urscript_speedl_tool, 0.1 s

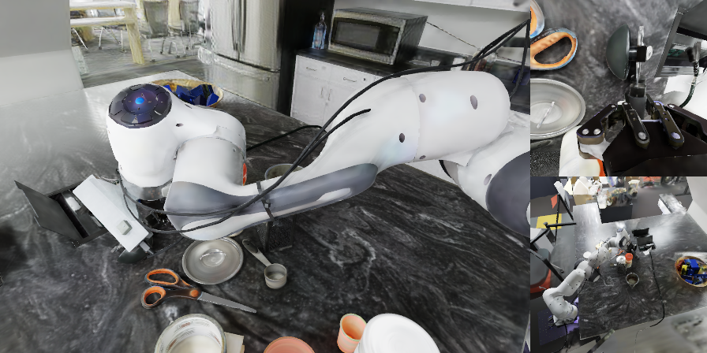R -204 441 460, -19 89 40, -74 -40 54, 31. Camera 489, 3 58 81, 100 -5 0

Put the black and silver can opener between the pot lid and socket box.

speedl(in_tool([0.000, 0.000, 0.000, 0.00, 0.00, 0.00]), a=5)
rq_move(237)
